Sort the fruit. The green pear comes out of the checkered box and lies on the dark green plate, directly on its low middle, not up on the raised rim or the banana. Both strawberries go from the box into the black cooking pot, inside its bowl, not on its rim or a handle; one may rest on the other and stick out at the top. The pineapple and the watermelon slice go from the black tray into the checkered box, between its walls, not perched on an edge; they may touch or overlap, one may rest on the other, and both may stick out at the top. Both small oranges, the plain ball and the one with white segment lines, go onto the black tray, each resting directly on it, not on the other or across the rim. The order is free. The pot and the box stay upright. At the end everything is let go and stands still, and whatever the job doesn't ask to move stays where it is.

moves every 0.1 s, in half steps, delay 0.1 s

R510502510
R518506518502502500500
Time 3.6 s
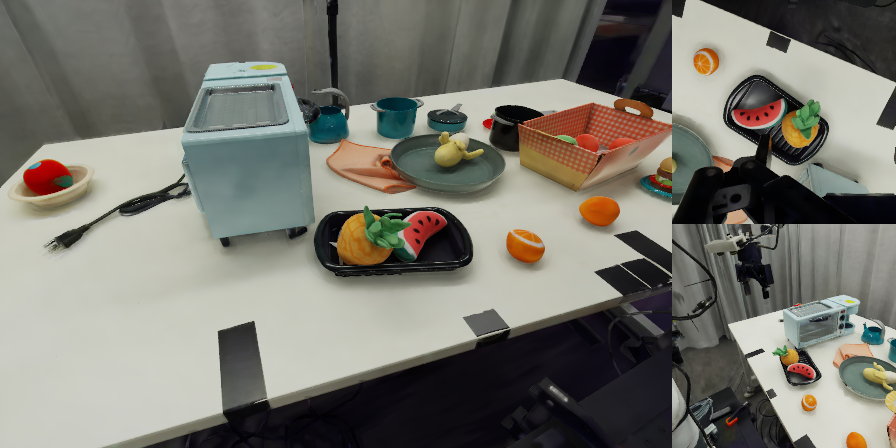C538 R526502318498600500420499439088e609433230

R539510539502506502500
R556514557504508501500
R568518569507508503500
R574518574507508503500
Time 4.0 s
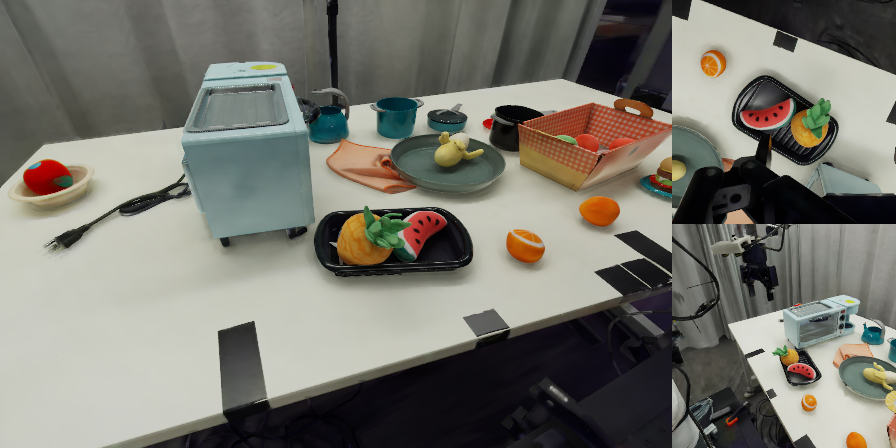C538 R531503324498600501418498443088e609432230

R575520572507508503500
R575518570507508503500
R573518570509506502500
R573518570509506502500
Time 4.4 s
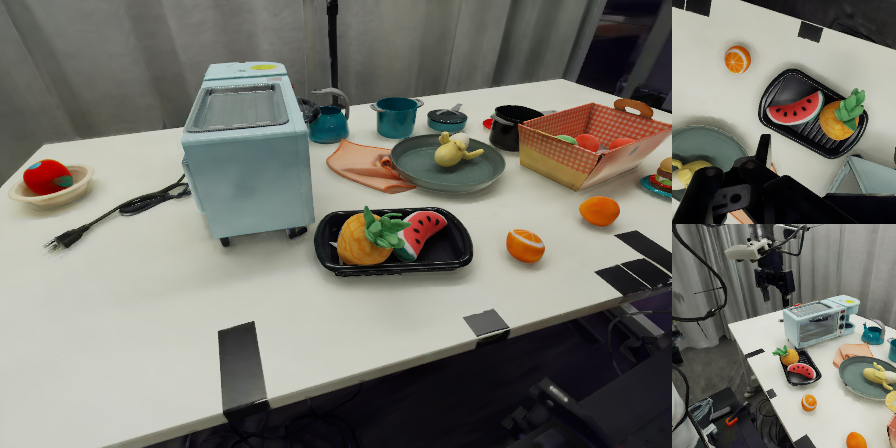C538 R542506334496600503414498448088e609432231

R571520571506506501500
R571520571506508501500
R571520572506508501500
R572520574506506501500
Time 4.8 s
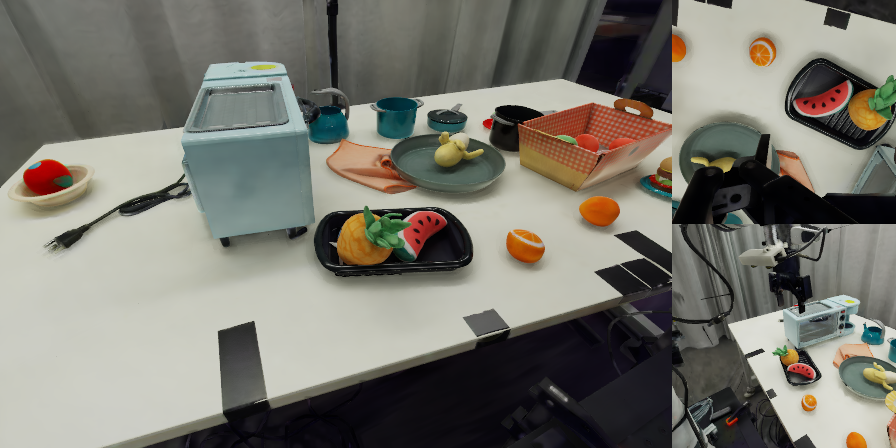C538 R552509344495600506412498453088e608432232

R572520574506506501500
R572520574506506501500
R572520574507508503500
R572518574506508501500
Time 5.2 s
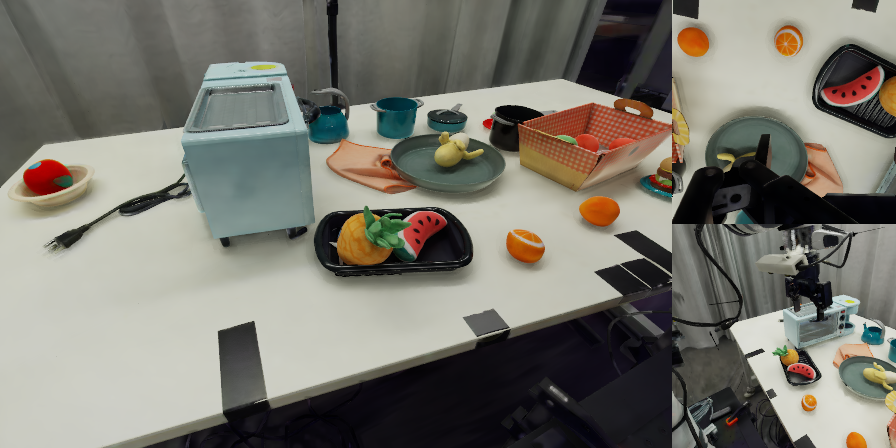C538 R563512354494599509409498458088e607431236

R572518576504506501500
R572516576504506501500
R571514581504506501500
R571514583506506501500
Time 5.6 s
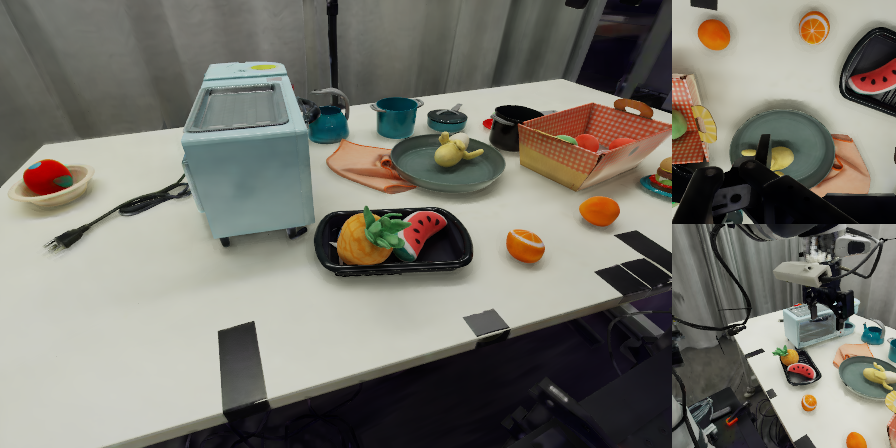C538 R573516363492599511407497463088e606430241

R571514583506506501500
R573514582504508501500
R573514582504508501500
R571514583504508501500
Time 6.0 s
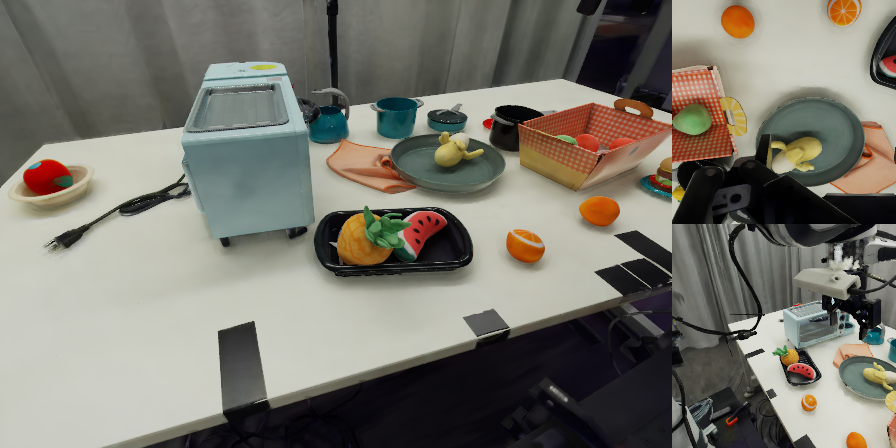C538 R582518372492599513406497467088e605429247

R569514583505506503500
R567514584505506503500
R567514584505508505500
R568514585505508505500
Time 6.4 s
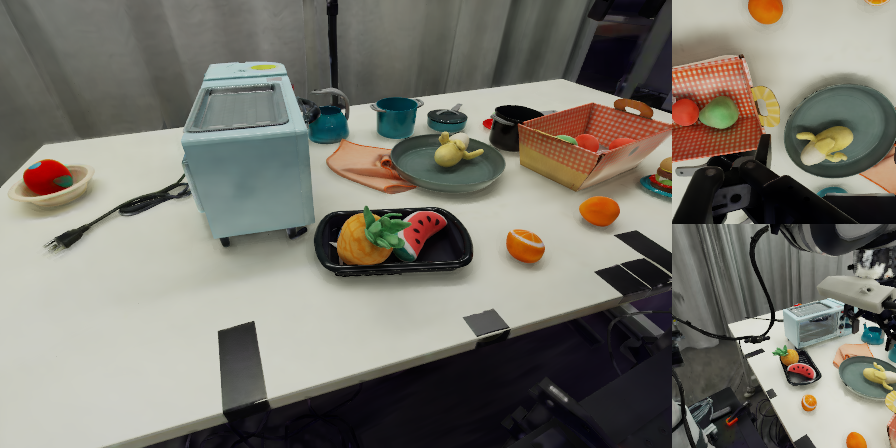C538 R594521383492598516404496472088e603428256

R568514585503508505500
R568514585503508505500
R568514587505508503500
R566514586505506503500
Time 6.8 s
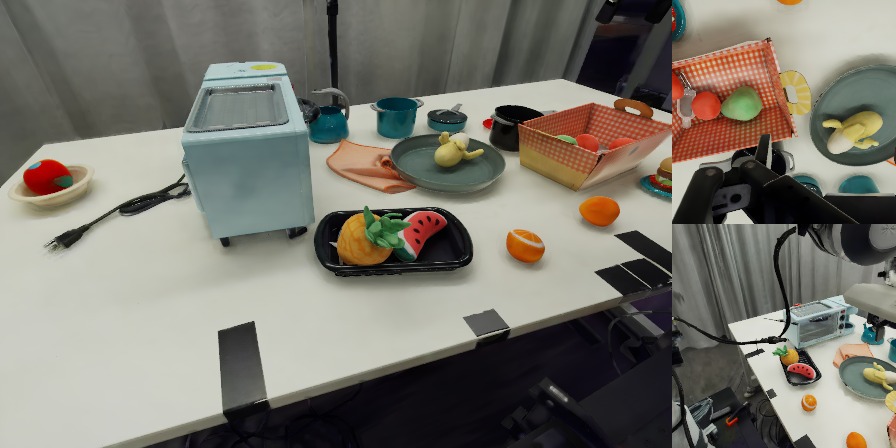C538 R604524393490598518403494478088e602429265

R549510567505504503500
R544508562
R539504555505502503500
R536502552505502503500
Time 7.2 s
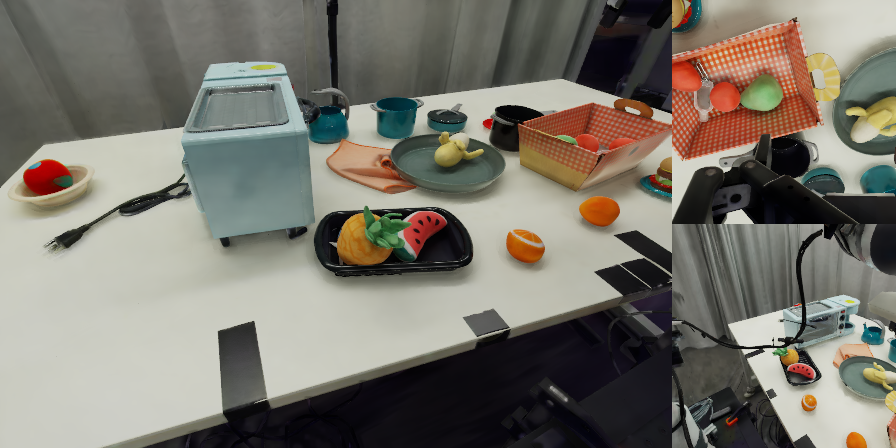C538 R611527400490598519402493481088e601430273

R533500548
R525498538502502502500
R522498534
R519498531
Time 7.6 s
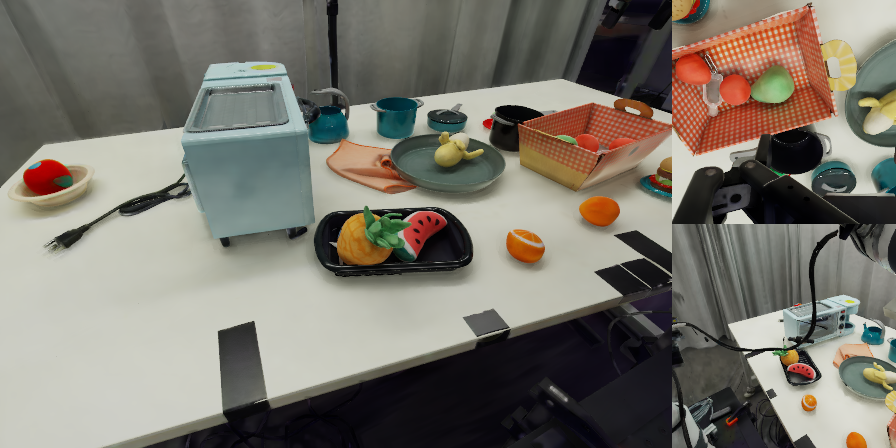C538 R615527404490597520402493483088e600431278

R519498529502500502500
R520498526
R520498526
R520498526503500503500
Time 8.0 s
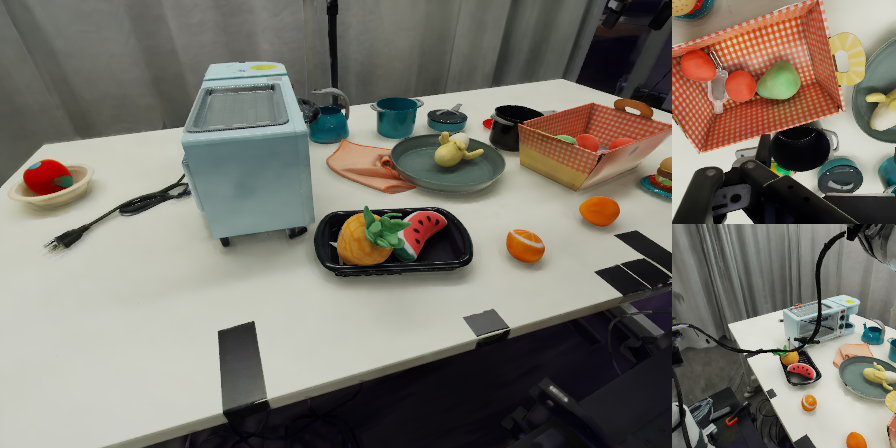C538 R617528407490597521402493484088e600432280

R515496521
R510496518
R507494515
R505494513
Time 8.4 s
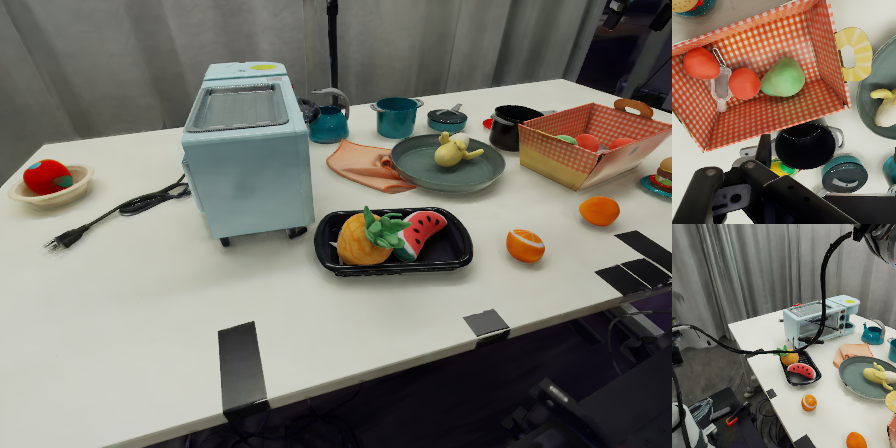C538 R618529408489597521401493485088e600433282

R505492511
R505492511
R504494509
R503498505
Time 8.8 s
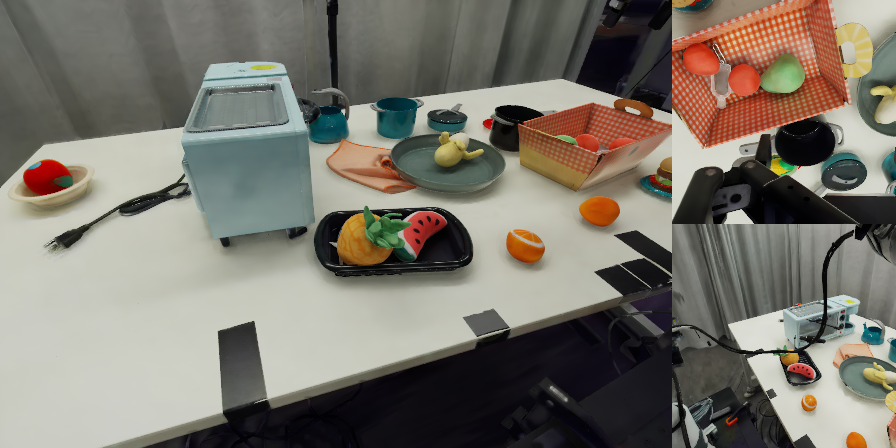C538 R618528409489597522402492484088e600433282

hold
hold
hold
hold
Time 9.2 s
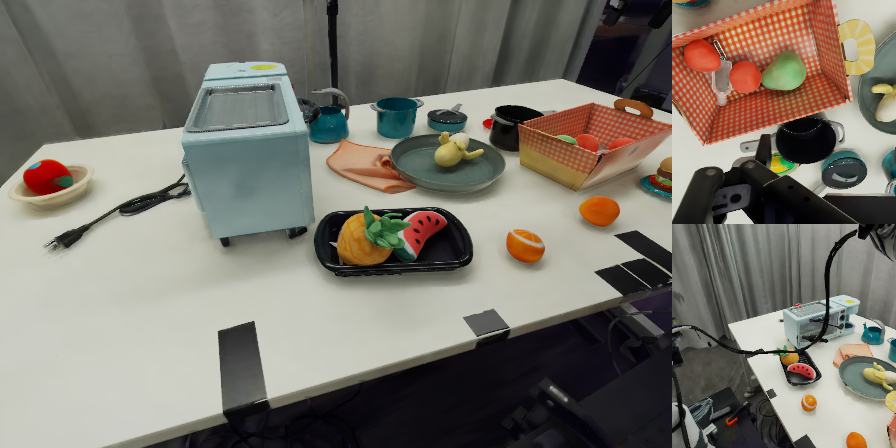C538 R619528410489597522402492484088e600433283

hold
hold
hold
R504506499502496498500
R509514502501490496500
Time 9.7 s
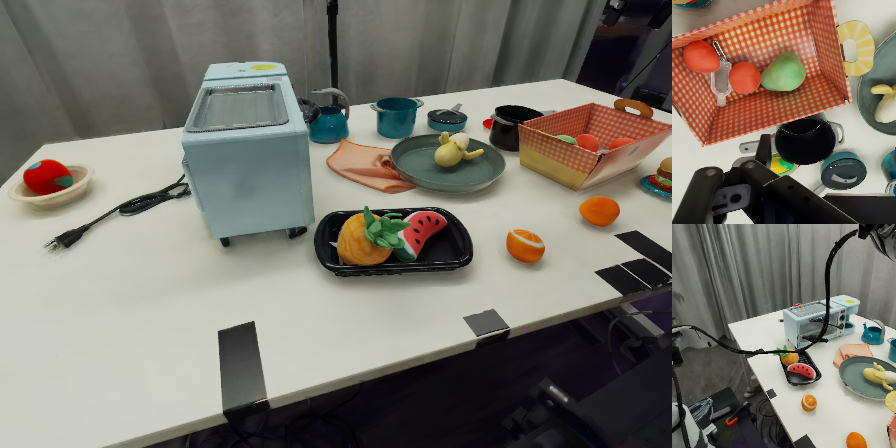C538 R618528410488597522402492483088e600433283

R518532508503478493500
R528552514504468489500
R538566522505458487500
R541574530507454484500
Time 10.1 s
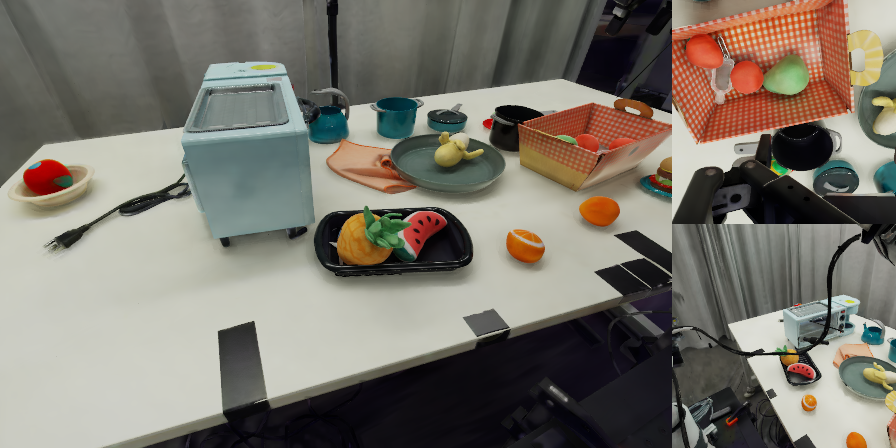C538 R621533410489597520405495469088e600434286

R542578534508452482494
R539576537508452482494
R537574537508450482493
R535572539508450482500
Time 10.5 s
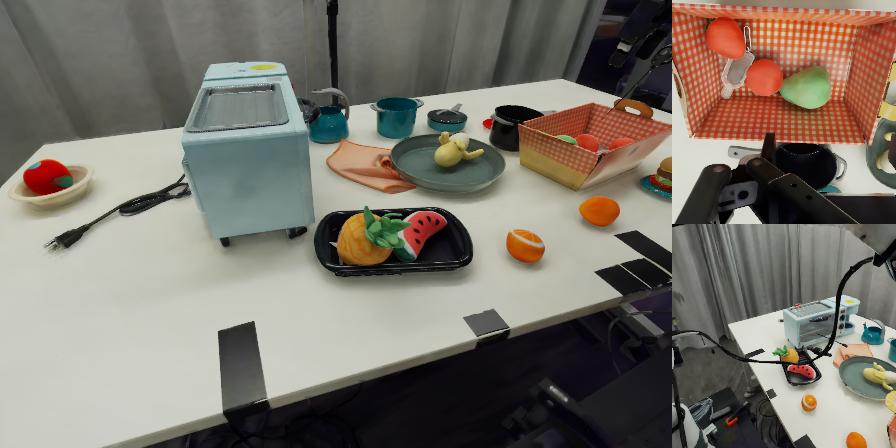C538 R627543412491598520414502449082e600437293

R537572539509450484500
R537572539509450484500
R537574537507450484500
R535570537507452484500
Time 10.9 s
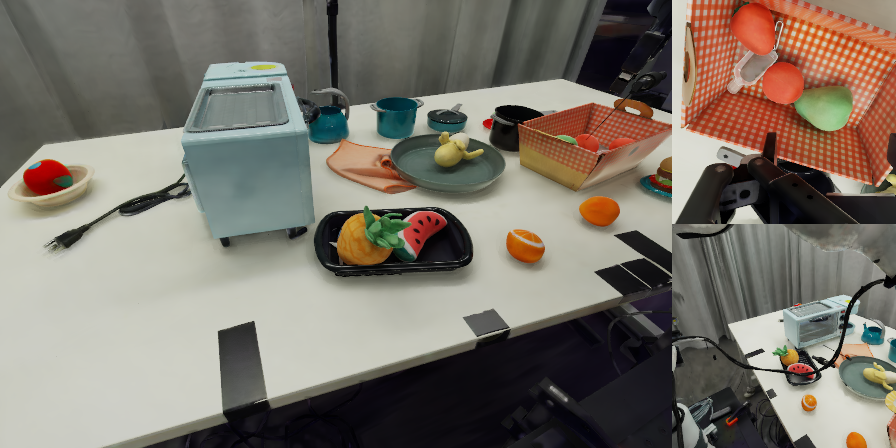C538 R633555416493598520433510427081e601443301

R523552532505464487500
R517544531506470489495
R512538528506472490495
R512534526506474490500
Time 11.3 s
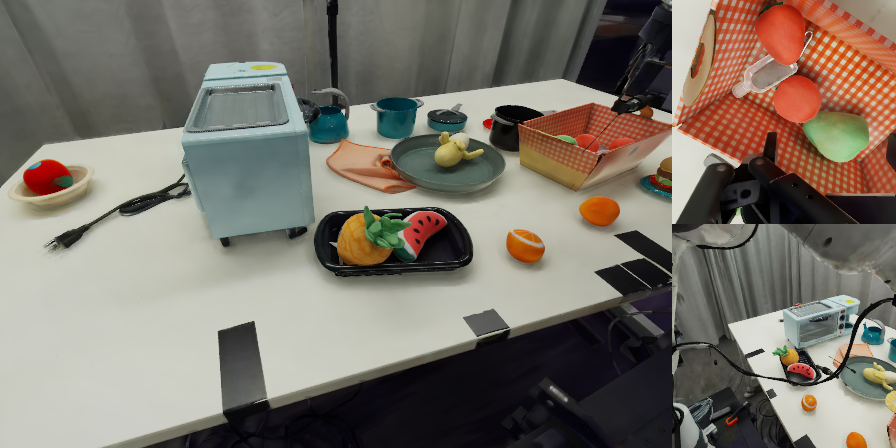C538 R636564419495598519448514416075e602447307

R511530524507478492500
R511522520507484494500
R506518519507488494500
R504516518505492497500
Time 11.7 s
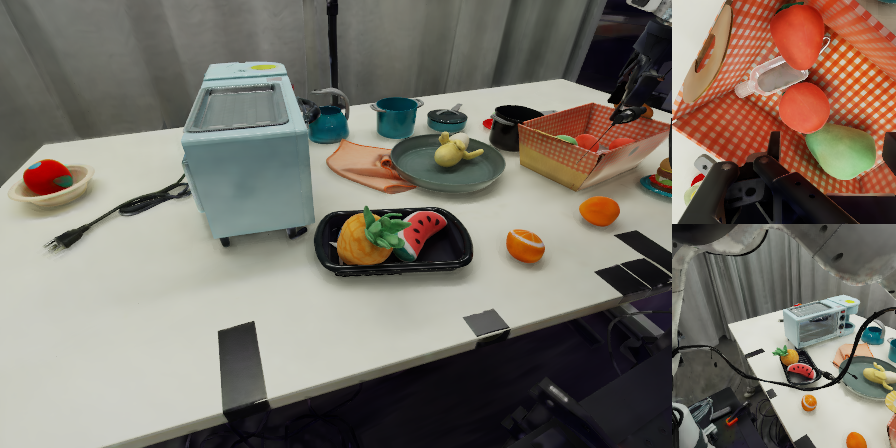C538 R638568420496598519457515411076e603449309

R502516518505492497500
R502516518505494497500
R502518518505494497500
R501514516505496497500
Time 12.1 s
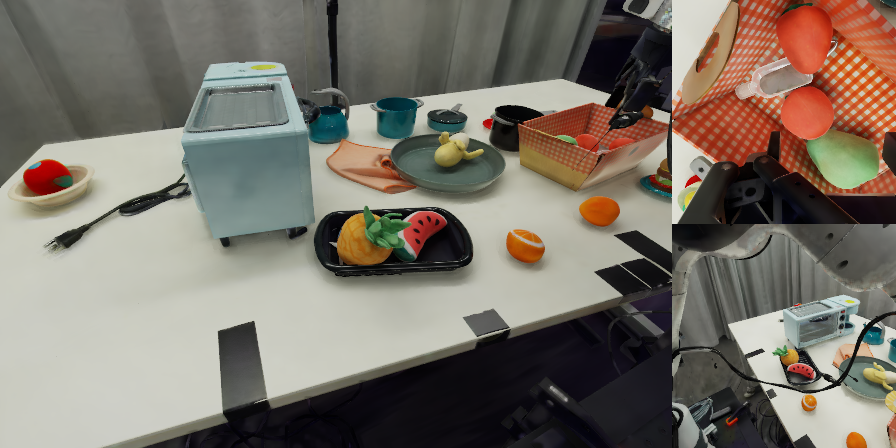C538 R639570421496598519460516410076e604451311

R499510515505498497500
R499504515506498499500
R499500513506498499500
R499498513
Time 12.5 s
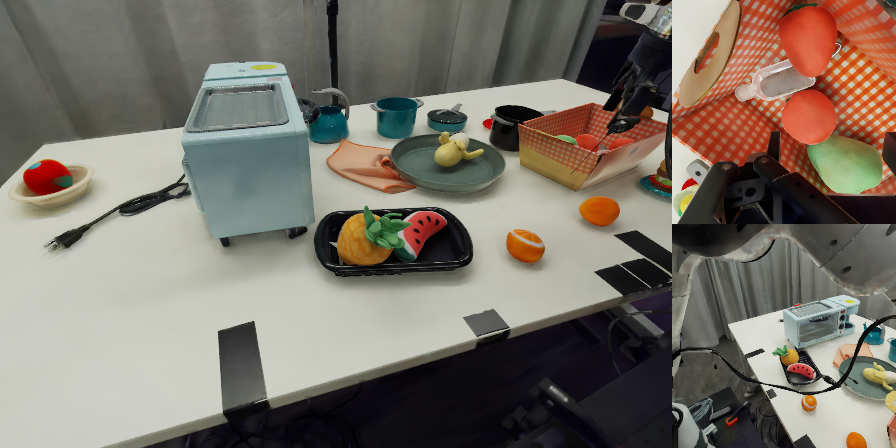C538 R639572421496598519461516409076e604452312

R498498511
R498498509
R499500504
hold
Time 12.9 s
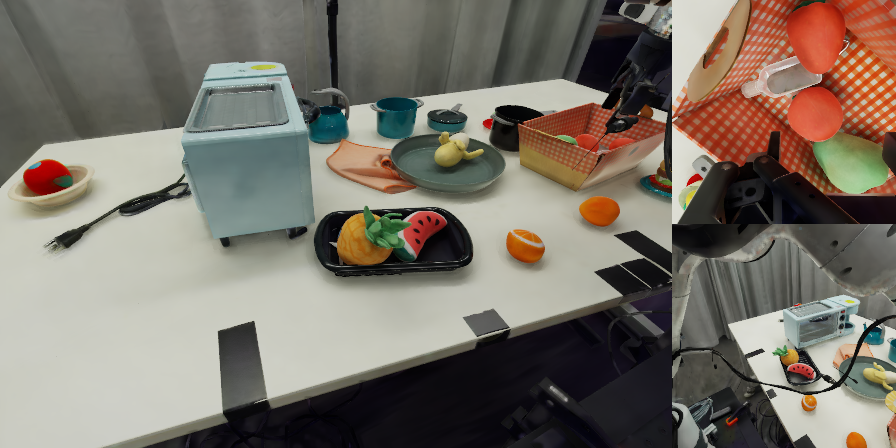C538 R639571423497598521462518409076e604452312

hold
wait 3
R498508500
R498518502
R498540509502500502500
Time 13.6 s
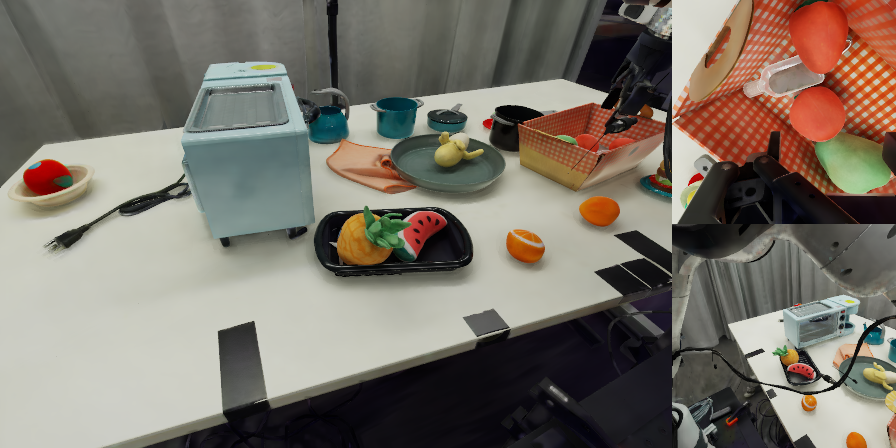C538 R639572423497598521462519409076e605452312

R497558515
R498574519502498502500
R498580521
R499574525
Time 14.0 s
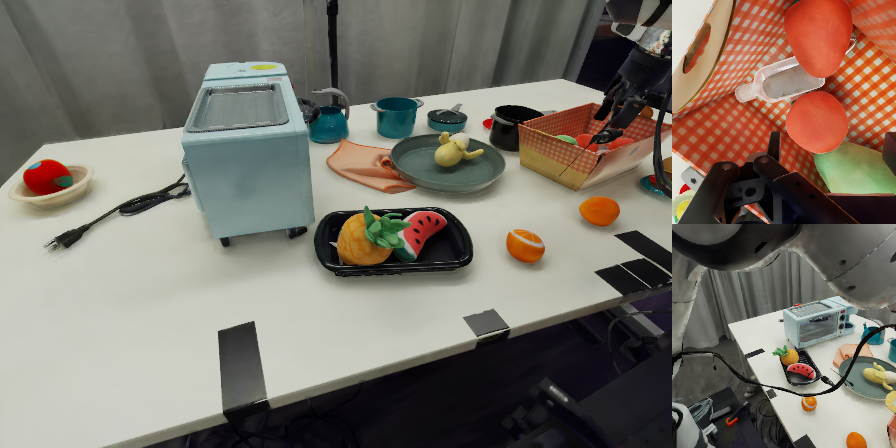C538 R638581424496597523462519410076e606456316

R500566527
R502552526
R502542526
R501528522
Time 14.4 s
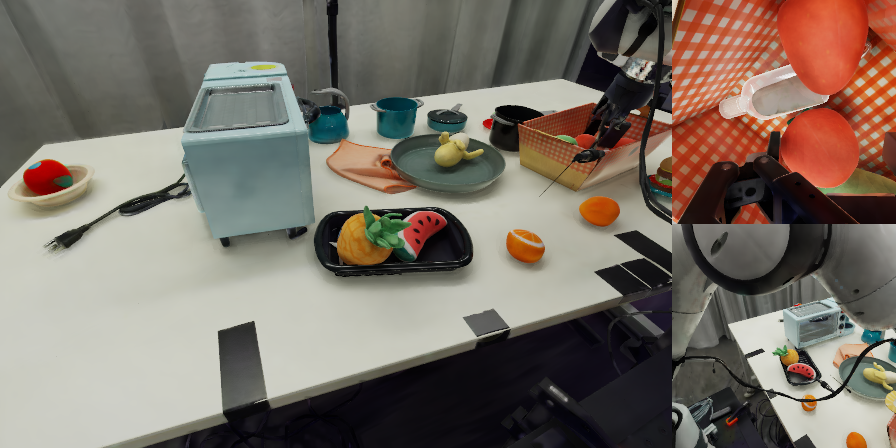C538 R637591425496597522462519409076e607462320

R502518520
R501510516
R501502514
R500500510
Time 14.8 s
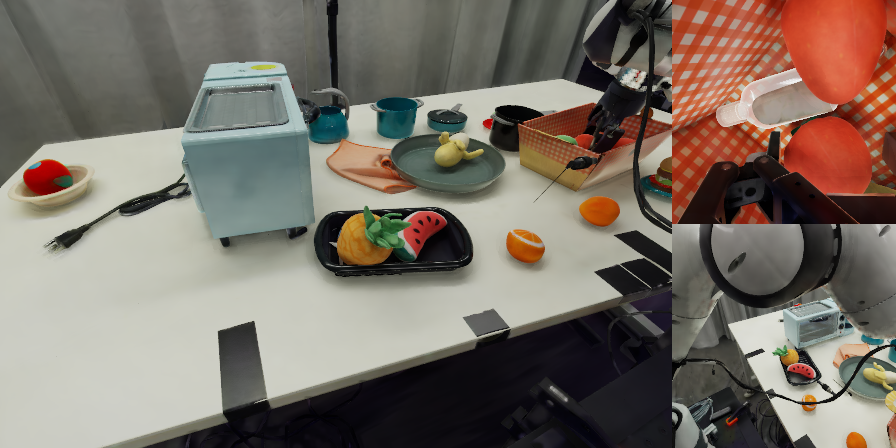C538 R638593427496597522462519409076e607464322

R500498510
R500496508502500500460
R500494508500500500460
R499494506500500500460
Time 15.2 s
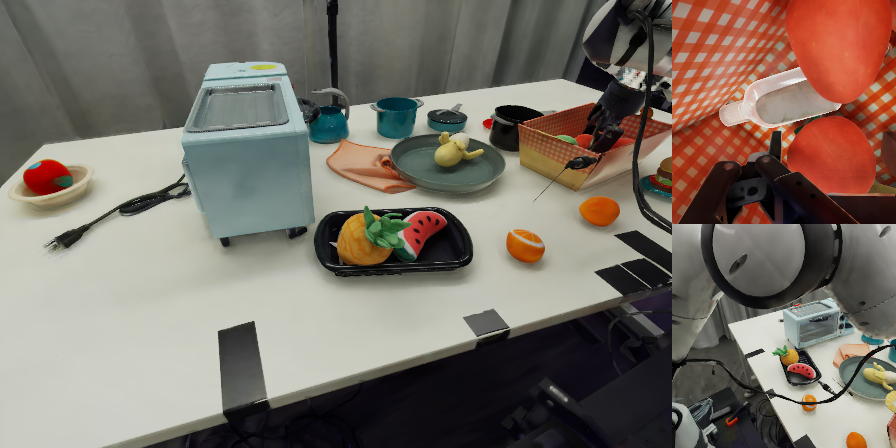C538 R638593427496597523462520410064e607465322

R499492504500500500460
R500492500500500500460
R500492498498500500460
R499482494498500500460
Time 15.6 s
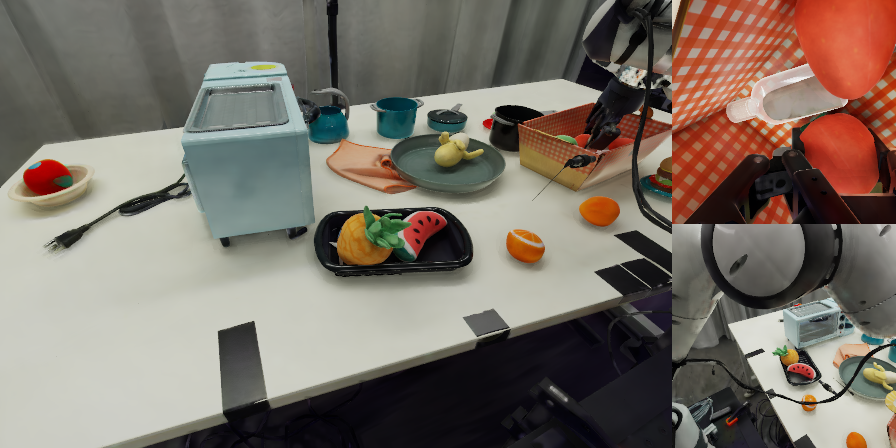C538 R638592428496597524462520410046e607464322

R500472490498500500460
R502446481
R502420473
R503410467
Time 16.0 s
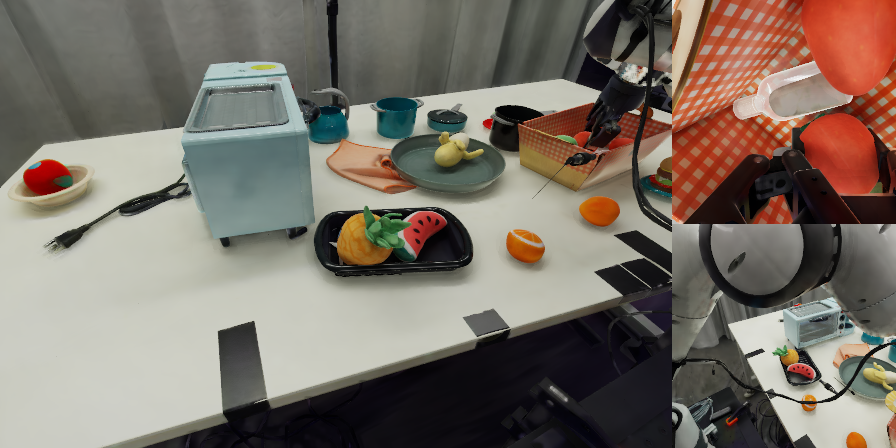C538 R638589430496597525462522410046e607463321

R501410457
R498436455494498501490
R494462456494498499490
R495482460492498500490
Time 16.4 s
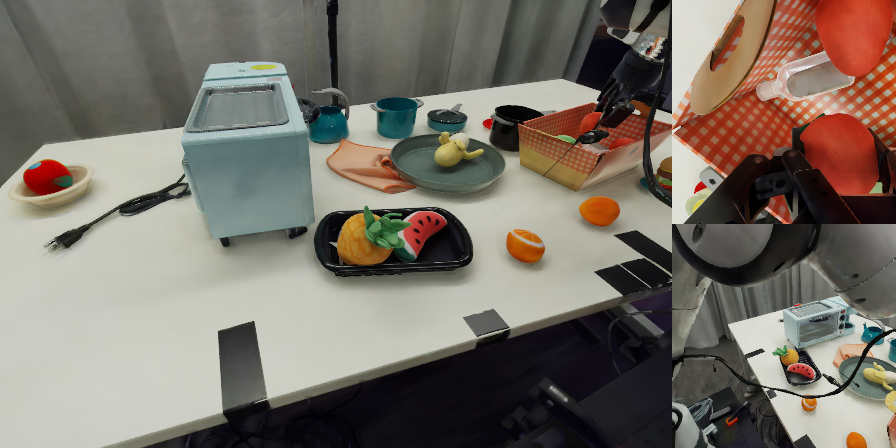C538 R639579429495596526462523410046e607458317

R496492464491498498490
R497494468491498498490
R497492470493498497490
R496488474
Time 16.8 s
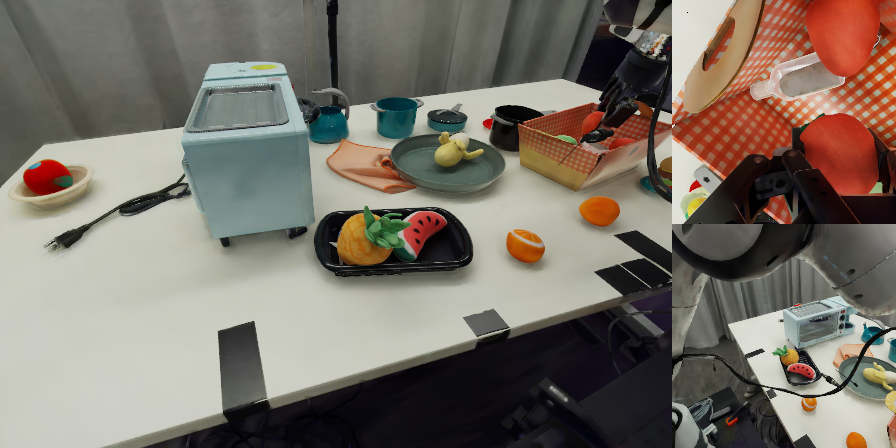C538 R639579427495597524463521409046e607456316

R496488482
R495490489
R497496497
hold
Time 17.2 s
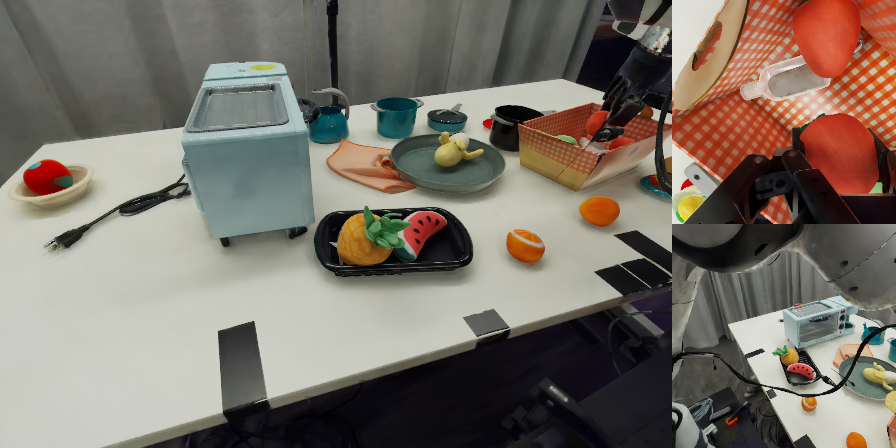C538 R638577424495597523464520409046e606455314

R500504502
R503504503
R503504505
R503502505
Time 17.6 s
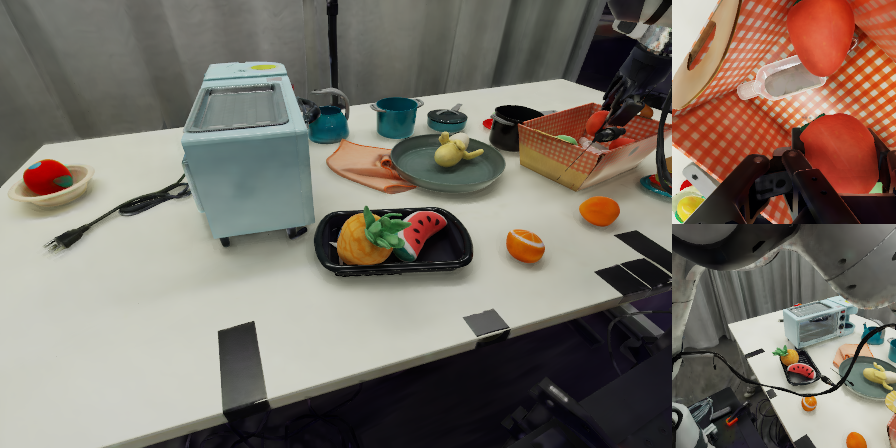C538 R638577424495597523463520409046e606454314

R501502506
R501502506
R501502506
R501502506
R501492504
R500480502
R493456506498508502490
R483434508497514503490
R465424518493524504490
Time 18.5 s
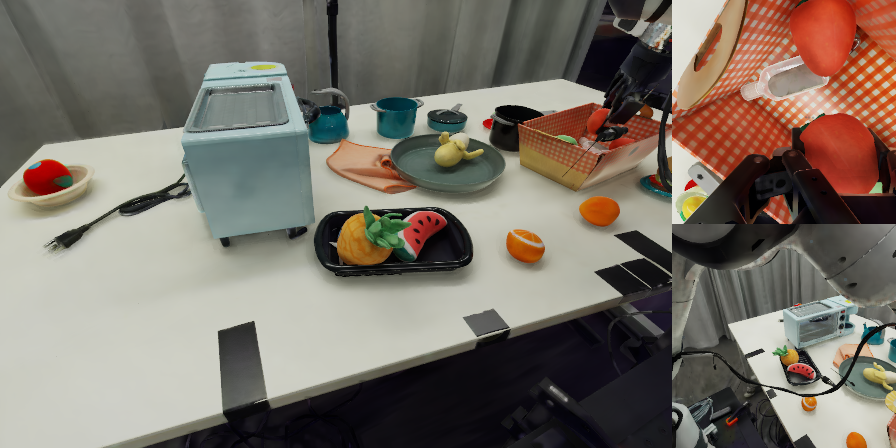C538 R638574424496597523460519410046e605454314

R449422528491528506490
R437436538491532506490
R434452545491534504490
R437468551491536504490
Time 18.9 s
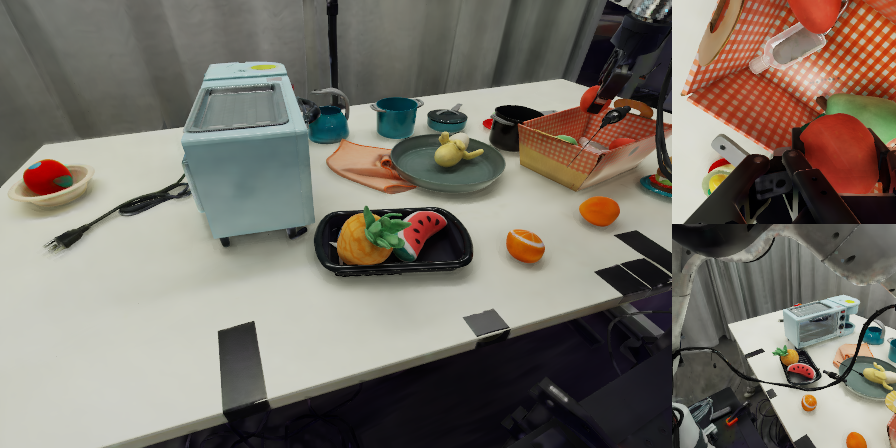C538 R630564429497598519446515417046e601452313

R439478556488536503490
R442494564488538503490
R444506570490538500490
R446524573490536500490
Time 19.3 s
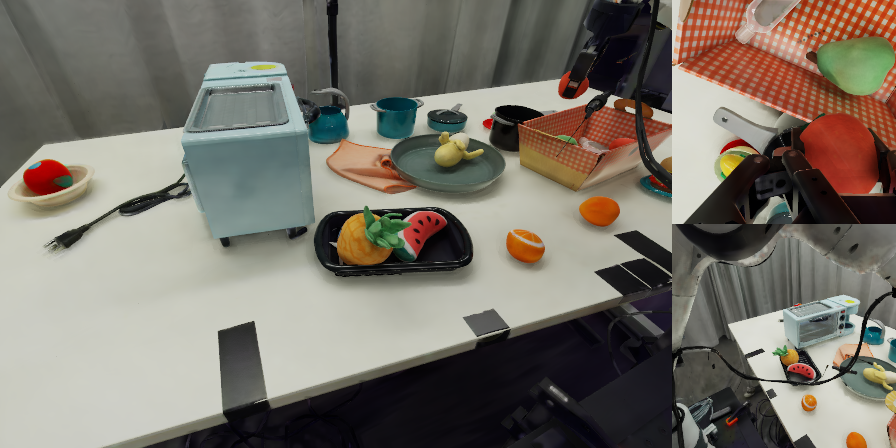C538 R620559435498599515433510427046e597455315

R449538575490536500490
R458558569490536500490
R469574562491536498490
R481584551493524497490
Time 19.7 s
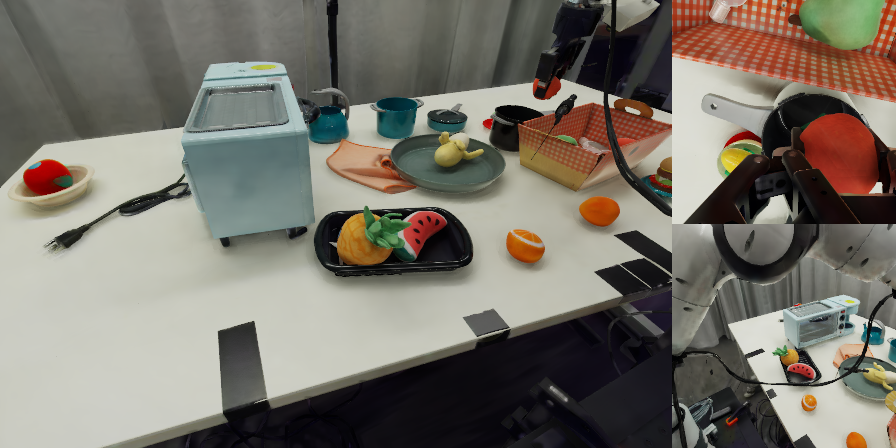C538 R612564443500599511420506441046e593464322

R489584541496514499490
R495570532498506500490
R499556525
R501544522
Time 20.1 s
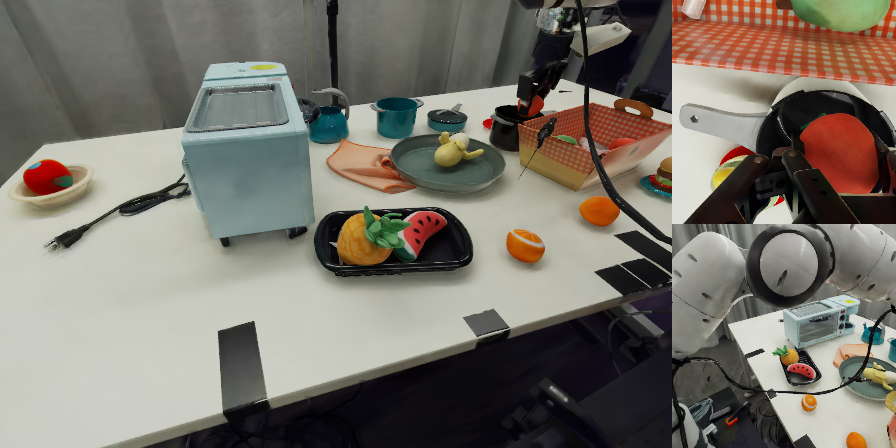C538 R609576446503600508415506447046e592474328

R503536522
R500532520
R500530520
R498526519
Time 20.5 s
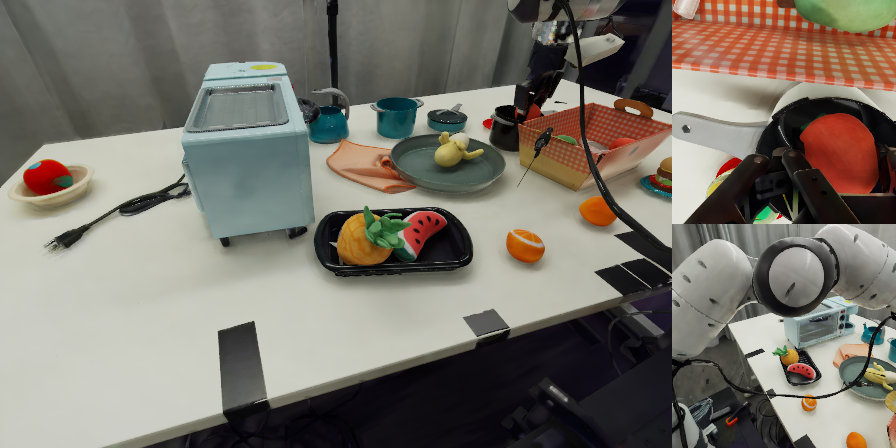C538 R610580447503600507415507447046e592477329

R496526519
R496526519503500505490
R496528519503500505490
R496524517503500505490
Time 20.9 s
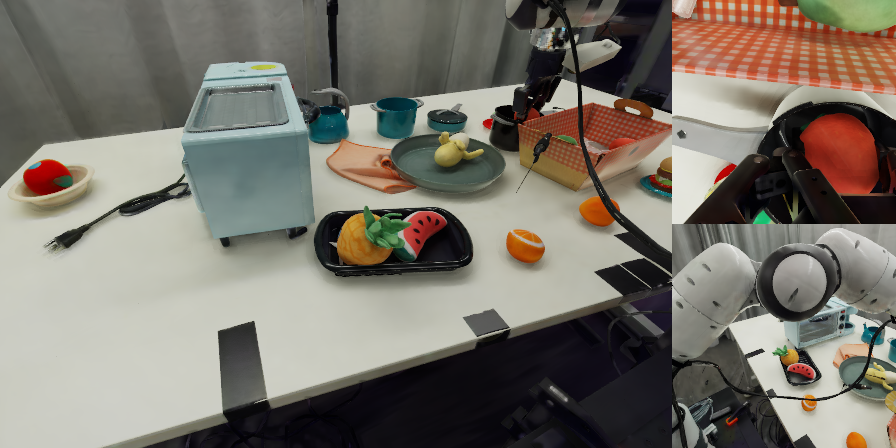C538 R610583447504600507416507447046e592479330

R496518517503502505490
R495512515504502507490
R495508515506500507490
R495508515504500507490
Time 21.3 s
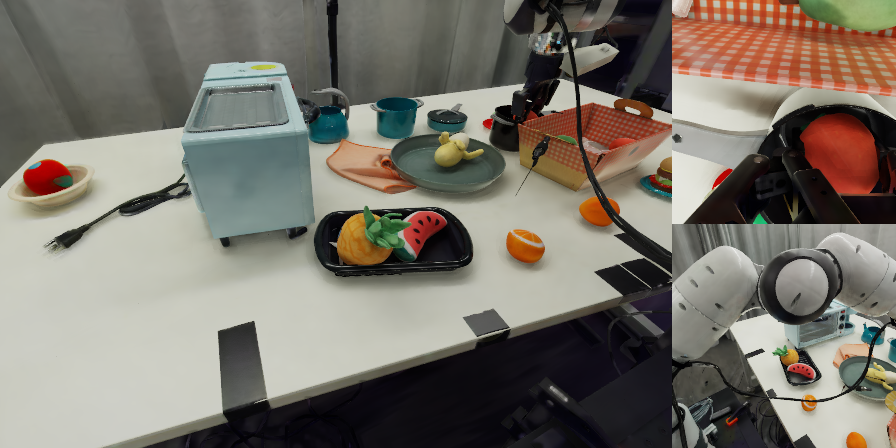C538 R610584448504600507415507447046e592480331

R495508513504500507514
R494508511503500505512
R496508509503498503512
R497504507502498502506
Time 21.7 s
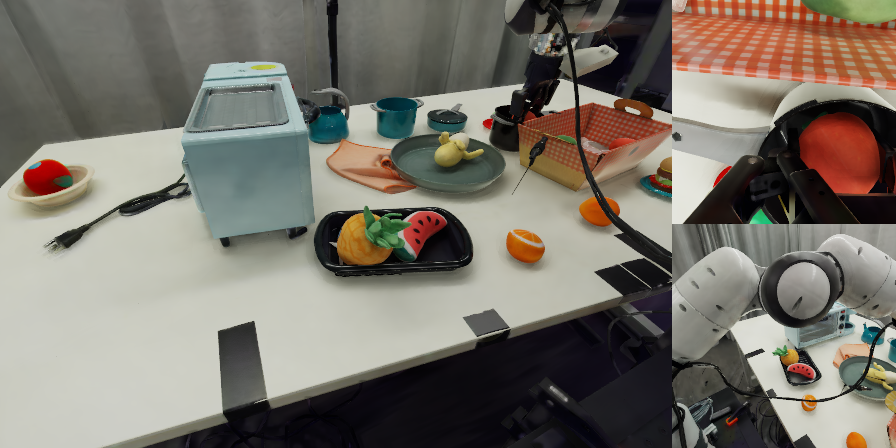C538 R610585449502600508415506448058e593481331

R497502503
hold
hold
hold
